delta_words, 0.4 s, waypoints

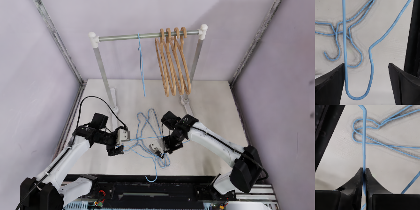R 75 811 291, -37 91 -20, -51 -2 86, 3. L -167 819 313, 70 71 8, 10 1 -100, 66. Camera 958, 1 82 57, 100 -1 0

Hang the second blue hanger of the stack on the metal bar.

R right 3 near 5 tipnear 1 close 3 L right 3 down 1 away 10 tipaway 1 ccw 2 close 54
